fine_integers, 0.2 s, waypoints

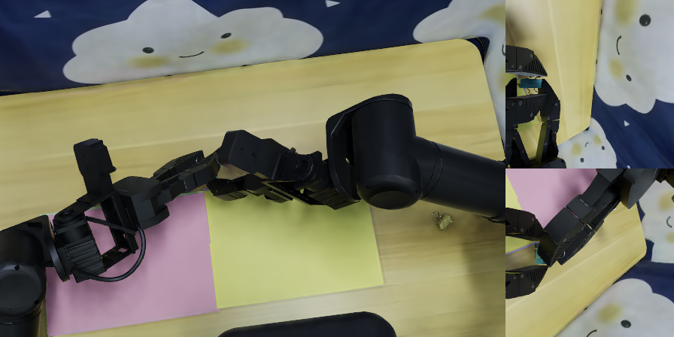R 367 55 100, 27 58 -77, 91 -42 0, 39. L 377 73 124, 46 -69 -56, -33 -72 61, 28. Camera 156 25 1018, 22 -3 -98, -13 -99 0
36719,5454,9997,-22351,-14303,-8091,3914,37716,7256,12377,22570,-1678,7447,2843

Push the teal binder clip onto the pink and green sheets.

36586,5481,9901,-22339,-14294,-8094,4290,37770,7336,12352,22594,-1670,7466,2574
